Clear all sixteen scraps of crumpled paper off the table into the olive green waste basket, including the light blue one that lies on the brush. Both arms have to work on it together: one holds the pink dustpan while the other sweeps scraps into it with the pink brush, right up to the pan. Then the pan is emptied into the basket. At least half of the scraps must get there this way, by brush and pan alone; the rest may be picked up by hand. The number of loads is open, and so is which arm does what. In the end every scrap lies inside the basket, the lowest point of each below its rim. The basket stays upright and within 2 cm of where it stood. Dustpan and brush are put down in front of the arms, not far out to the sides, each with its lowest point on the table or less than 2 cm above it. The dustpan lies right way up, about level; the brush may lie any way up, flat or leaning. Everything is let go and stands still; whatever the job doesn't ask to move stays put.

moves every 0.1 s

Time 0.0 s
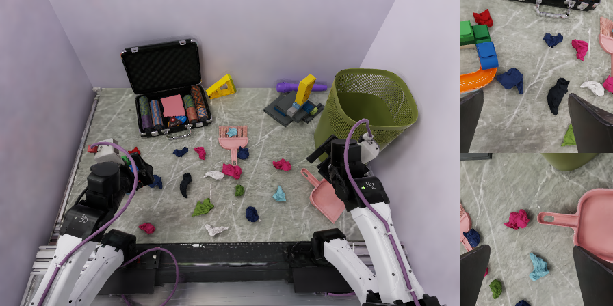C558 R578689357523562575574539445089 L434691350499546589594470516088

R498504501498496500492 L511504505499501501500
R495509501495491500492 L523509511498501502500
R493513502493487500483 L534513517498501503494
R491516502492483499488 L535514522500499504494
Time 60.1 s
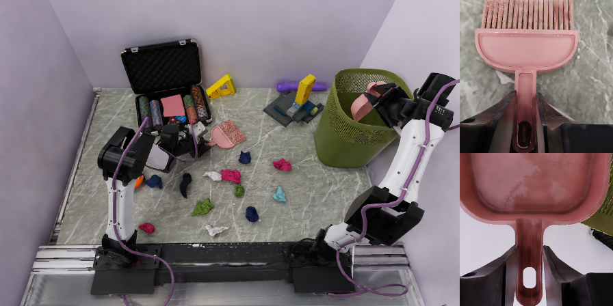C558 R607652396495560580432557453026 L485737404578531555557500418022

R500499500504466453490 L499467497497500503490
R499501499504460446490 L500453498497501504490
R499503497503469458490 L500455502
R499505496502467456490 L505450504504503503490
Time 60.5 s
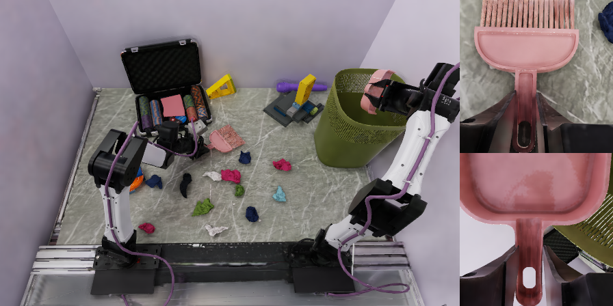C558 R607651398496559581475578442026 L484735400577541550557492418022

R498506495502465453490 L511446507507506503490
R499504497503460445490 L517444504508510505490
R500504497504457441490 L523443499509514506490
R498505497503455439490 L527442496510517506490
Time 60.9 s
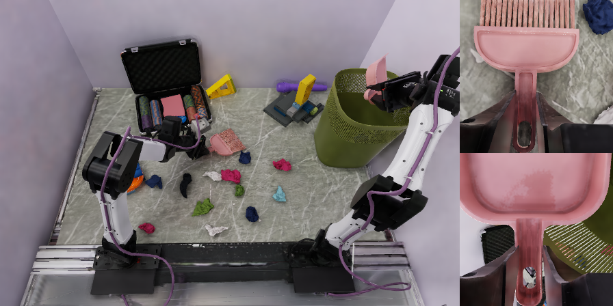C558 R607651397494559581539576448026 L485733395575552540553488416022

R500505498503455437490 L529441496511519505490
R492505490502462452490 L529440496512519504490
R483504481501469467490 L529439496512520504490
R474502473500475479490 L528439496513519503490
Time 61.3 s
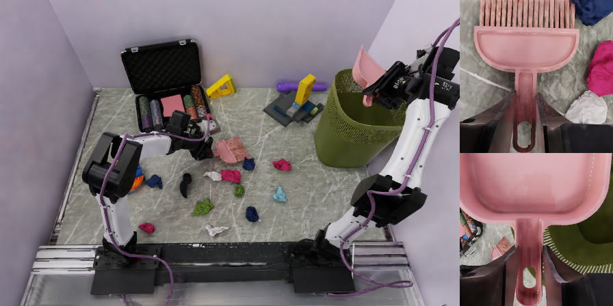C558 R604652395491561579582550471026 L490729389575562525541487410022

R465497467500476486490 L528440497513519502490
R463492467502479490490 L525443500514516500490
R459492465502478493490 L524443500514516500490
R459496465501478494490 L525443500515516499490
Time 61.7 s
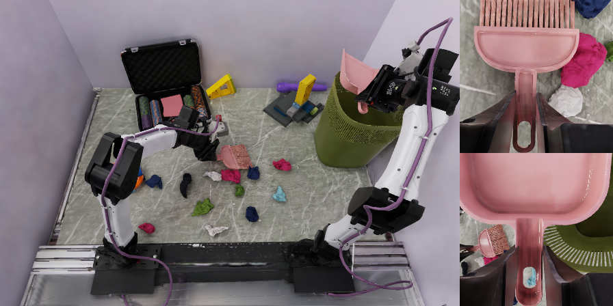C558 R595649387483561577591539489026 L493726383572568513530486405022

R463501470499480496490 L525444503515515498490
R460502469499479496490 L526445503516515499490
R459501467500479496490 L526447503515515499490
R462501469500481497490 L525449505515514499490
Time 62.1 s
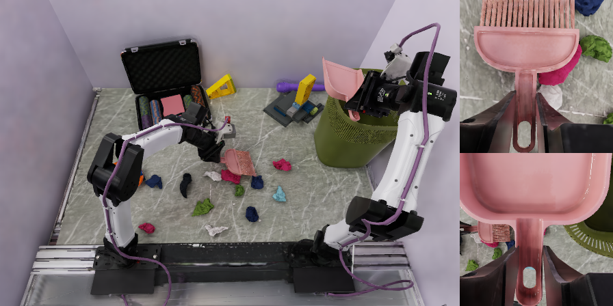C558 R585648379473563573594534506026 L497721378570572503518486403022

R462503465501479496490 L525452504515514500490
R463506463501477496490 L525456502514515502490
R470509470500481497490 L521462505514512501490
R480520471498481497490 L521465505513512501490
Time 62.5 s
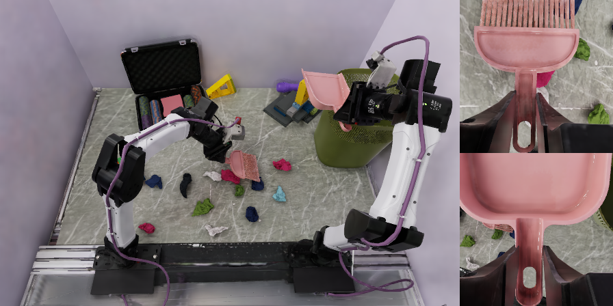C558 R576648370463563569593528524026 L501715374566575495507488401022

R490531473498482497490 L519467504513512501490
R495540472497481497490 L521465505513512501490
R498543471498481497490 L524464504514513500490
R498540472500480496490 L524464503514513500490
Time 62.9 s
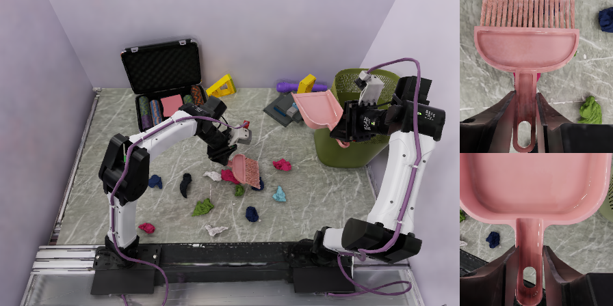C558 R576660363457568560590525536026 L504713370560579489499487401022

R498541472501479496490 L523465502513513500490
R496529479501483498490 L519468507513510499490
R496530478502483498490 L519468506513510498490
R496531478502482498490 L519468505513510499490
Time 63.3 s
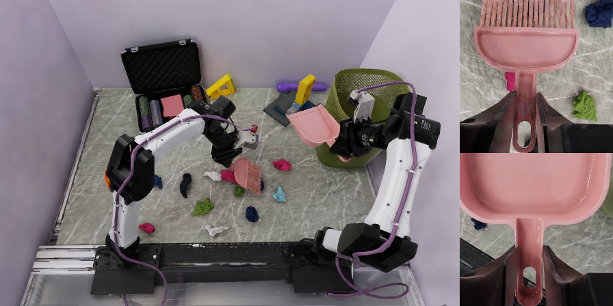C558 R578669357453571553585519550026 L506711367554583484491487401022

R497540472501481498490 L522466504513512499490
R495530477501485500490 L522468506513510497490
R497531479501484500490 L521469504513511497490
R499532480501483499490 L519470503513511498490
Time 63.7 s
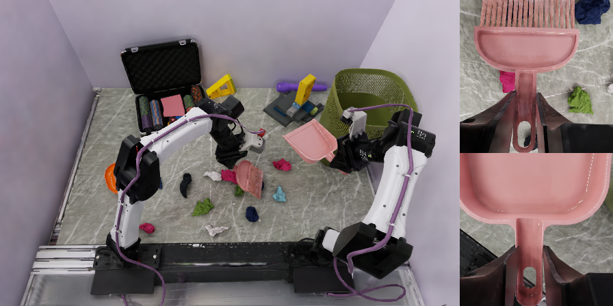C558 R580679352450573547578514561026 L508709364548586481484487402022

R502540477500482499490 L522468503513512498490
R498532480499486500490 L521470505513510496490
R500532480499485499490 L517472506512508496490
R502534480499485498490 L514474508512506495490
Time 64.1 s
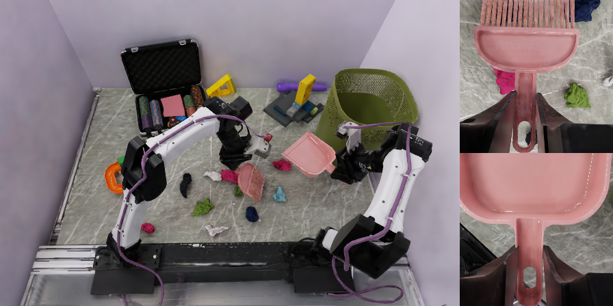C558 R582688348448575541571511570026 L511707362543588478477487404022

R507542477498484497490 L516473510512506494490
R505535479497487498490 L517474511512506493490
R506536480497486497490 L518474511512505492490
R507538480498485496490 L517475513512504492490
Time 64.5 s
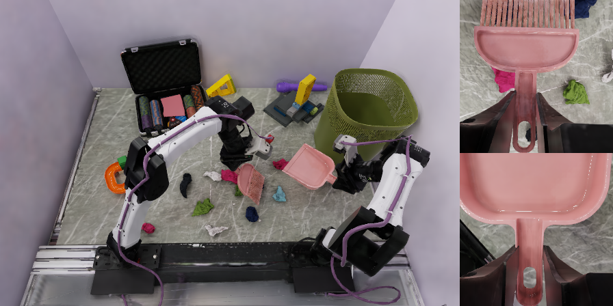C558 R585698344447577534561506579026 L511706361540589477475487404022

R510546477497484495490 L516475513512504491490
R507537480497487496490 L517475514512504491490
R508537481498486496490 L517475514512504490490
R508537481499485495490 L516477513511503491490
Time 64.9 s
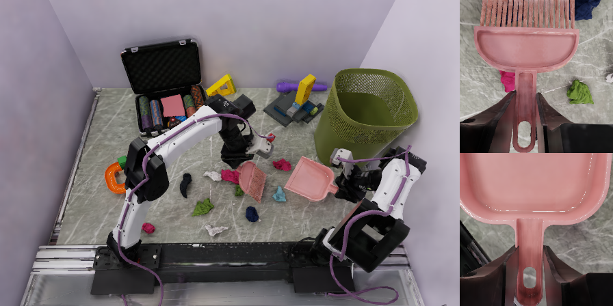C558 R590708340449581529551501586026 L512704362542589480473491404022

R509542478499485496490 L512483510508502493490
R506536480498487497490 L507487507506501495490
R504531486498489496490 L504489504504500496490
R502527490498491496490 L501492502502500498490
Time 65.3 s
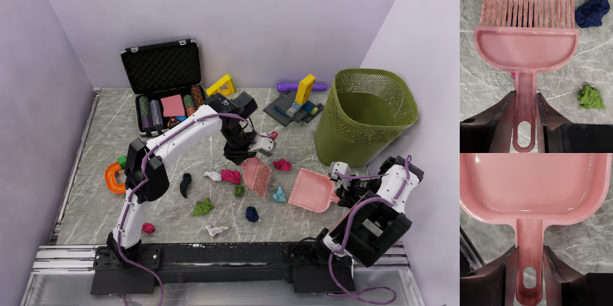C558 R594717337451583525541497591026 L515702364545588484471497404022

R500525491497494497490 L500493500
R498523491497496498490 L499494499
R496519491496497500490 L498494498
R494517491496498500490 L498496498
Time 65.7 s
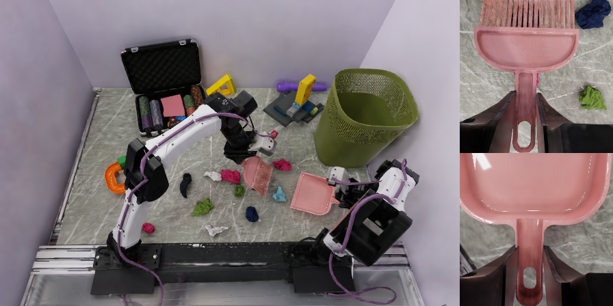C558 R597722338456586525537492593026 L515701365546587485471499404022

R493515492495498501490 L498498498
R491516492494499501490 L498501498
R491516493494500502490 L499503499
R490516492494501502490 L499503499
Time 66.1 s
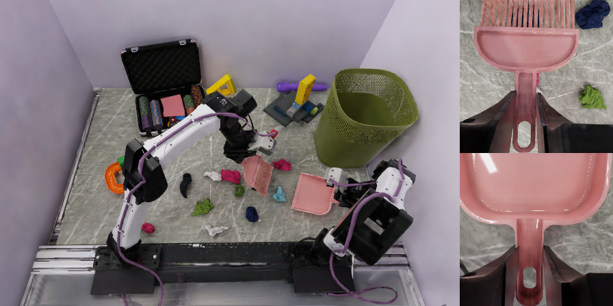C558 R598725340459588524533490594026 L515700364547587485471499404022

R490513490493502503490 L499503499
R489511488493502504490 L499503499
R488509487493502504490 L500503500
R488509486493502505490 L500503500
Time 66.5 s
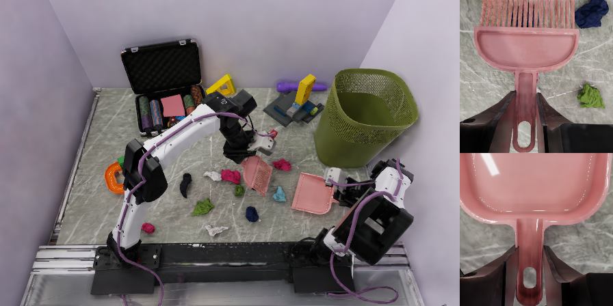C558 R599726341460588525533489594026 L515700364546587485471499404022

R487508485493502505490 L500503500
R487508485492502506490 L500503500
R488507486493502505490 L500503500
R491504490495502504490 L500503500
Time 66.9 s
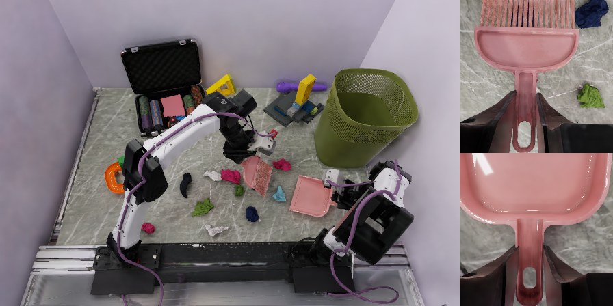C558 R597727338458588522535493594026 L515700364546587485471499404022

R494502493496501503490 L500503500
R496500496 L500503500
R498499498 L500503500
L500503500
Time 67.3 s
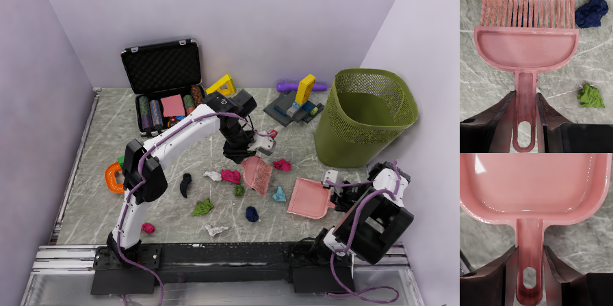C558 R595728337456588519536497593026 L515700364546587485471499404022

L500503500
R501499501 L500502500
R502499502 L500502500
R502499502 L500502500
R502499502 L500502500
R502499502 L500502500
R502499502 L500502500
R502499502 L500502500
R502499502 L500502500
R502499502 L500502500
R502499502 L500502500
R502499502 L500502500
L500502500
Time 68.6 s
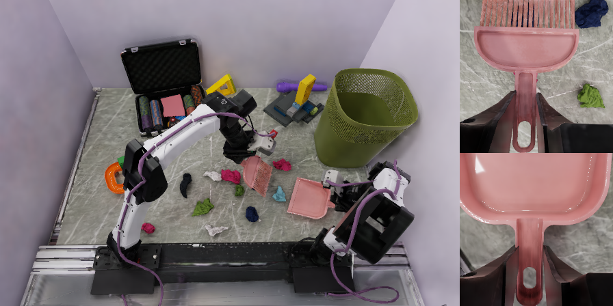C558 R595728337456588519536498593026 L515700364546587485471499404022

hold
R500503500 L501505500
R499506501 L501507501
R499508500499500500490 L503515501501500499490
R498508499 L504523502
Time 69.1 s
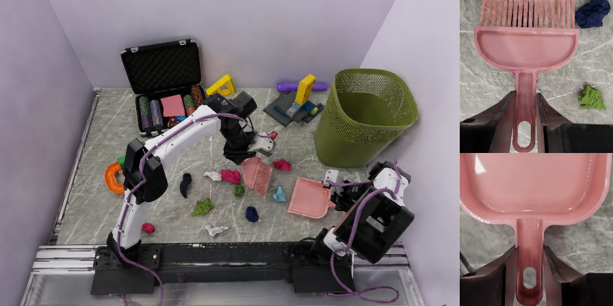C558 R596728337456588519536497593026 L515703364545588484471497404022

R497509497 L505527502502500498490
R496508496499500502490 L508522504504500496490
R495509495 L510519506505500495490
R494509495 L511516506506500494490
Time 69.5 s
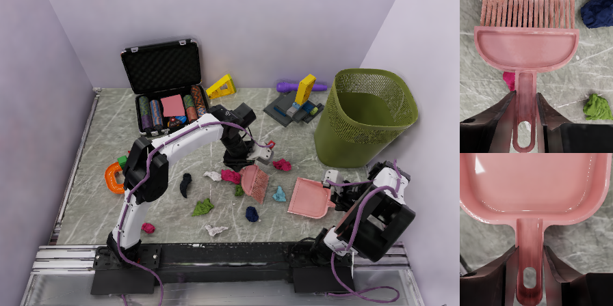C558 R596729337456588519535498594026 L515714364544588483471496404022

R494508495 L512510504505500495490
R495507496 L511508501504500496490
R495506496 L524499495503502497490
R495507496 L535497490501503499490
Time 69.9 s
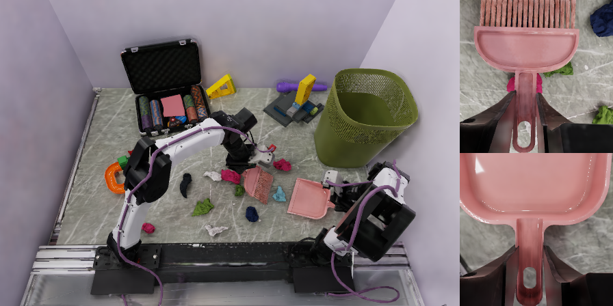C558 R595729337456588519535498594026 L517718364546587485471499404022

R495507496 L533496490500503500490
R496505497 L538494490500503500490
R498502500 L535491490499502500490
L526490494
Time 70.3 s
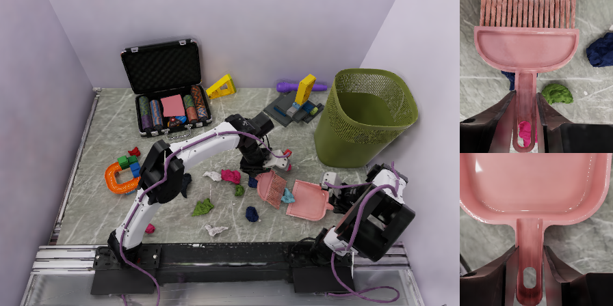C558 R595731336455588518535499594026 L530718361547587482465500406022

L528489491499501499490
L527490487498501498490
L532489486
L536490484
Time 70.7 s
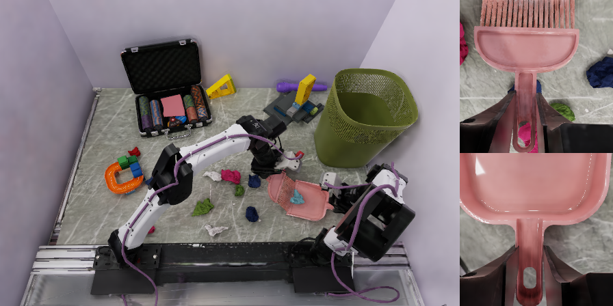C558 R595731337456588518534498594026 L539716359548586482464500407022

R498500500 L531489485498500498490
R497500498 L529490484498500497490
R497500498 L506480490496498497490
R497500498 L489466501496496494490
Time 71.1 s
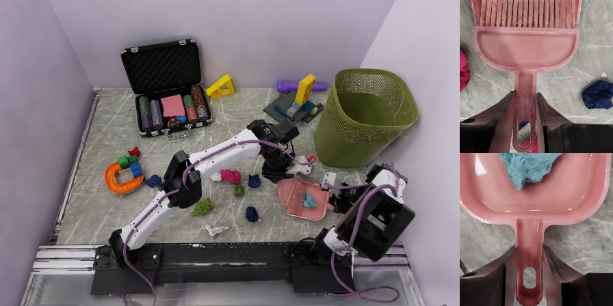C558 R595731337456588519534497594026 L546717355548585480463499407022

R497499499 L475464512496493492490
R498499499 L464463517497491490490
L459460524499488488490
L475461521502491487490
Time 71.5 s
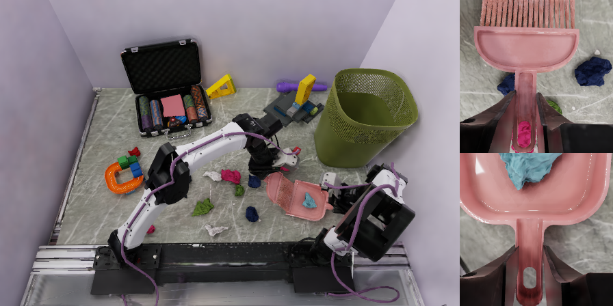C558 R594731336455587518535498594026 L535715358549585479470493405022

L481463521503492486490
L482470519502493487490
L477476516501493488490
L476474517501493489490
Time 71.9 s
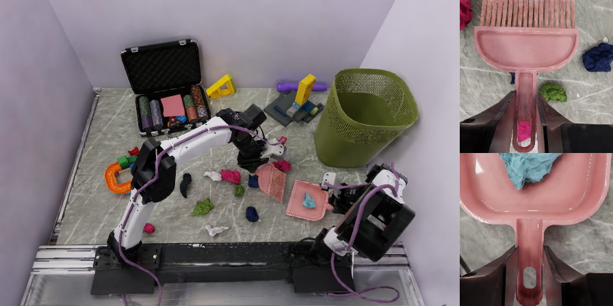C558 R594731336455587518535499594026 L526713364555582483479494402022

L485471516503494489490
L490470513503495489490
L493473508503497490490
L492476505502497491490
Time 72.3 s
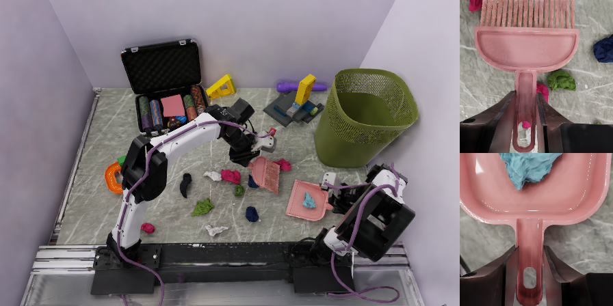C558 R594731336455587518535499594026 L521712368559580487484496401022

L492475505502497491490
L491475508502497491490
L493474508503497491490
L494475507503497492490
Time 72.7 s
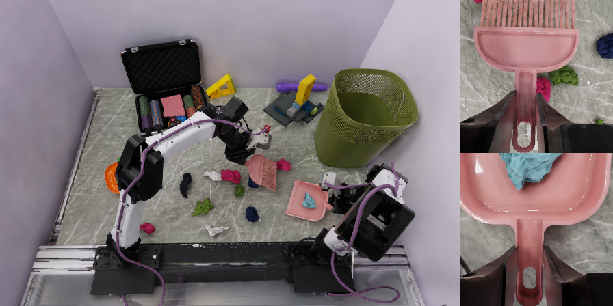C558 R594731336455587518535499594026 L518711370561579489487496401022

L494476505503498492490
L495476504502498492490
L497476503502499493490
L499476502503499493490
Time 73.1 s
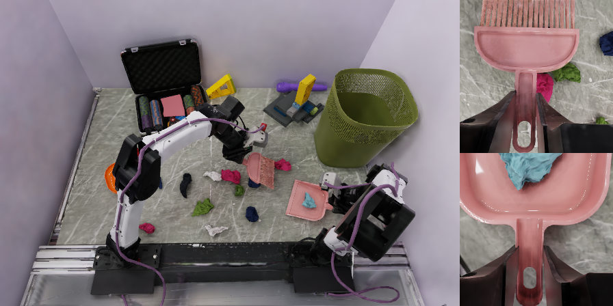C558 R594731336455587518535499594026 L516711371562578490489496401022

L501476500503500493490
L501476500503500493490
L501476500503500494490
L501478500502500494490
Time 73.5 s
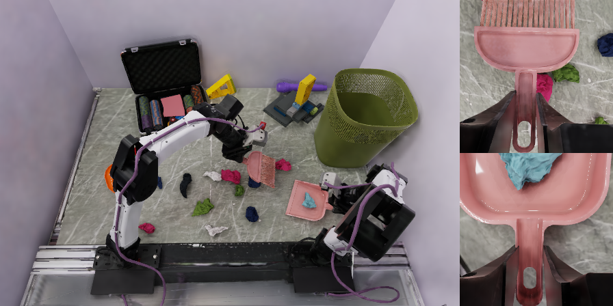C558 R594731336455587518535499594026 L516708371564576491489498401022

L501485501502500496490
L501495501
L500503501
L500505501
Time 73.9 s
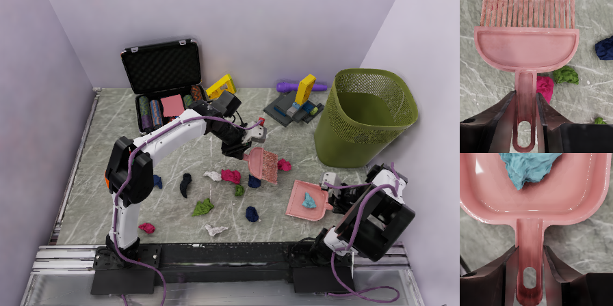C558 R594731336455587518535499594026 L517704371567574492489500401022

L500505500
L500505500
L500505500
L500505500
L500505500
L500505500
L500505501
L500505501
L500505500
L500504500
L500503500
hold
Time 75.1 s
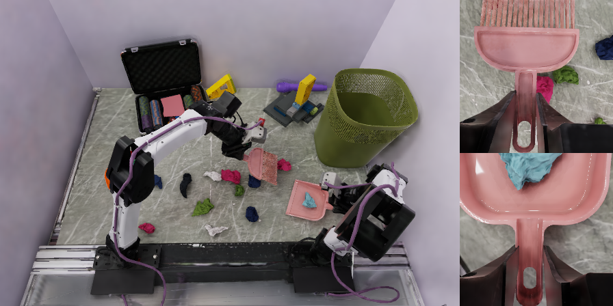C558 R594731336455587518535499594026 L517705371567574492489499401022

hold
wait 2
R493493494500504503490 L493499490500498502490
R487485488502509506490 L486498480500497504490
R479482487502506507490 L477496468501496507490
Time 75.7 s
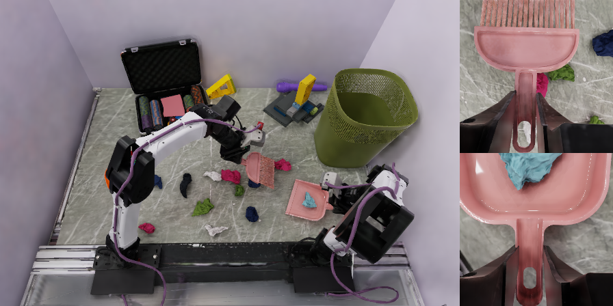C558 R594730336454587519537499593026 L515708370565576490490496401022

R472481488502502507490 L474483463504495506490
R470488490500497508490 L480472467507497504490
R466495493498491508490 L481471467507497504490
R465498496497486506490 L479479467505496505490
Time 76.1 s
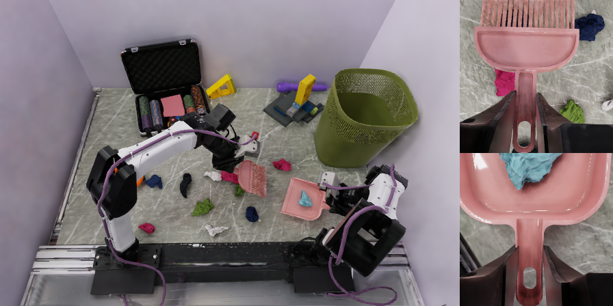C558 R589725334452585522536496593026 L508705360560579493493497400022

R467500497498485504490 L476489468503495507490
R469500496498484504490 L474490464502495508490
R472501494498484503490 L473487464503495508490
R475501494498486503490 L475488467503495508490
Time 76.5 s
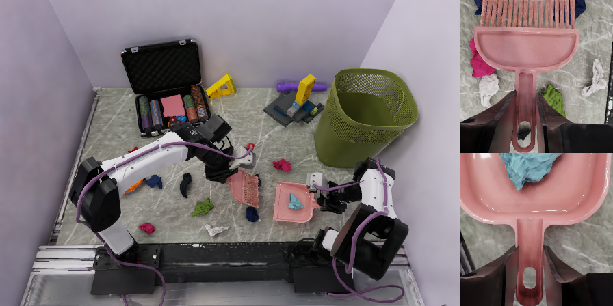C558 R580724335447584510516498599026 L501704348554584496497497400022

R476503494499485502490 L472488464502495508490
R478505494499485500490 L471489463502494509490
R481505494499487500490 L472492466501495509490
R486511497500491497490 L473495467502495509490
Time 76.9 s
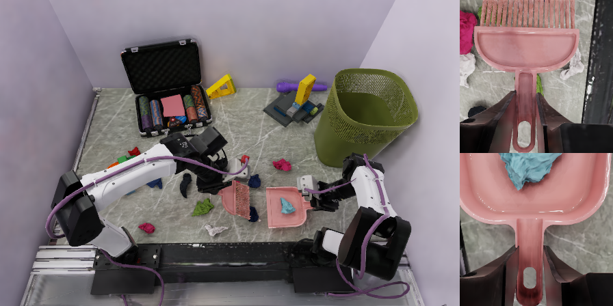C558 R573724335446584502499498600026 L495702338549587498500498400022

R492516501502496494490 L475498470502495508490
R496519500501498494490 L482508479502495508490
R500518498500500495490 L490514488502496506490
R504515497499502496490 L498518498503497504490
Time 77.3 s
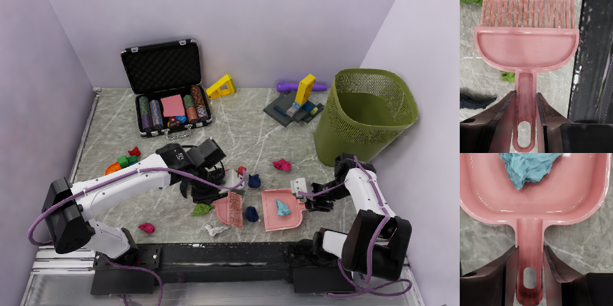C558 R571728335448585501495496600026 L491705331543590499503497400022

R504514495498502496490 L502521503504498503490
R503513493497501497490 L507522505504499502490
R502512493497501497490 L510523506504499502490
R502511493497500497490 L509522505504499502490
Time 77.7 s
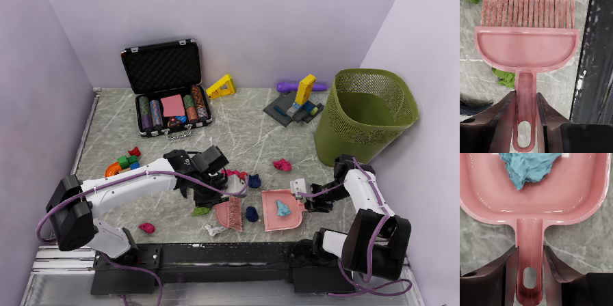C558 R571729335448586501496497600026 L492712331541591499504497400022

R502510493498500497490 L508519504504500503490
R503509494498500497490 L520511504503501503490
R503509494498500498490 L531504504502503503490
R503509494498500498490 L543498504502502501490
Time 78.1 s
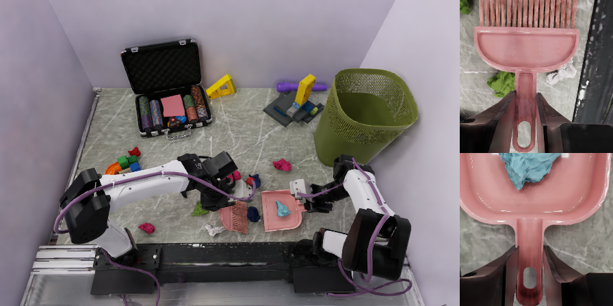C558 R571730335449586500496497600026 L497718331537593497502496400022

R502509494498500498490 L550488506503502498490
R502507495 L536486506504500497490
R502504497 L533486505504498495490
R502503498 L535487504504497493490
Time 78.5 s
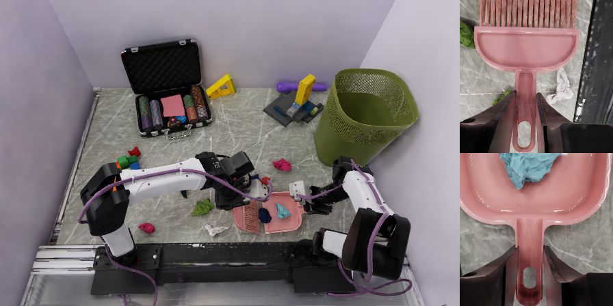C558 R571731334449586500496498600026 L506716331537593497501496400022

R501502498 L544487504504498493490
L551487505504499493490
L555487506504499493490
R498499498 L557486506505500491490
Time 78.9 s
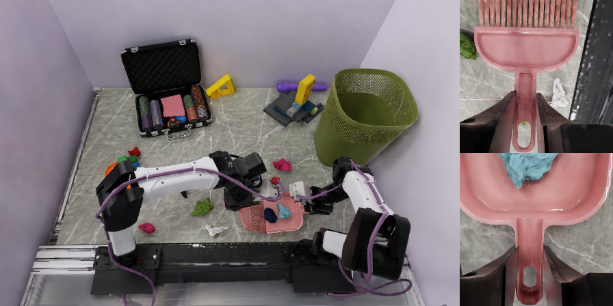C558 R573732334453588500496499600026 L512717331531595497504496400022

R496499498 L553478506505501487490
R494498497499500503490 L550470507506501482490
R492498497499500504490 L535460508506499478490
R492498497499500504490 L521453509507497477490
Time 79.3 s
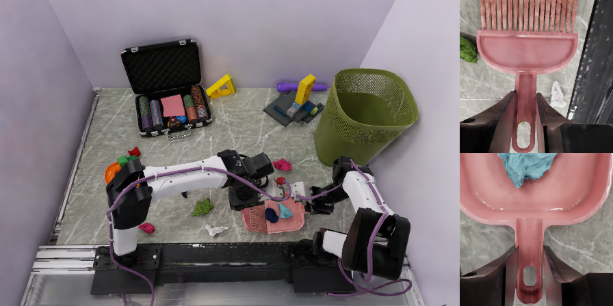C558 R574732334454589500496498600026 L514715331529596498505496400022

R492498497499500504490 L518454509506498477490
R492498497499500504490 L503458510506495479490
R494498498499500504490 L484469510505493486490
R497497500 L464481509503490492490
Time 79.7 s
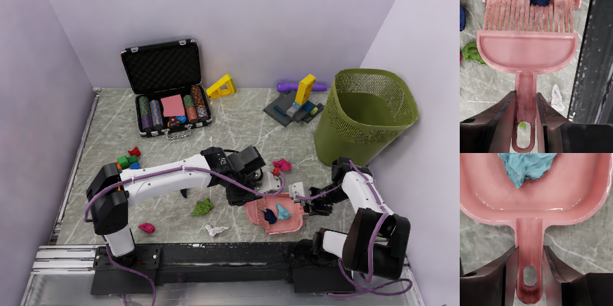C558 R572732333451587498496500600026 L514707333543590503509498400022

R498497501 L470483508502492494490
R500498502 L470481507503492494490
R501498503 L471482507503492495490
R502498503 L466486505502492496490
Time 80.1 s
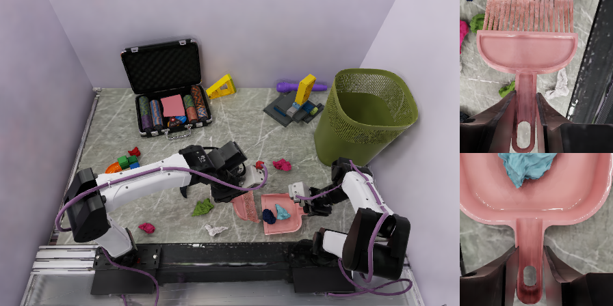C558 R571732332450587498496500600026 L504705335545589507517499402022

R501499503 L467485506502492496490
R501499503 L477487503502495497490
R501499503 L481489501501496498490
R501499503 L482492499501497499490
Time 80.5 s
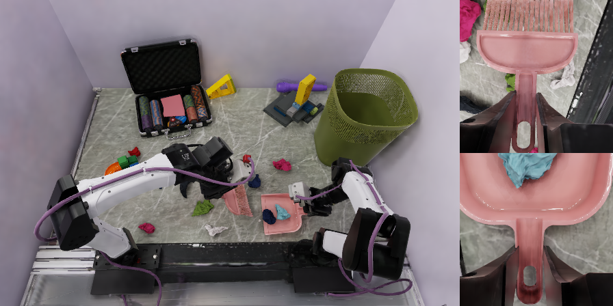C558 R571732332450587498496501600026 L498702336547587511523500403022

R501499503 L480494499500497499490
R501499503 L481492500501497499490
R501499503 L484491500501498498490
R501499502 L486492499
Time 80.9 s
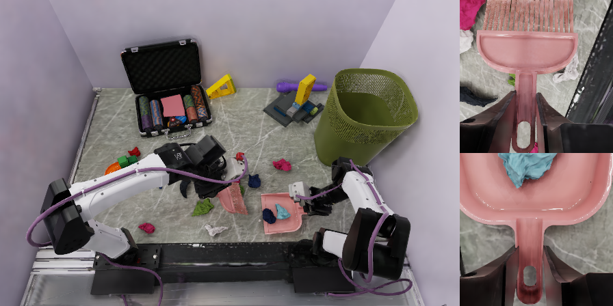C558 R571732333450587498496500600026 L493702337547587512527499404022

L485493499501499499490
L485493498501498499490
L487493499
L490494498
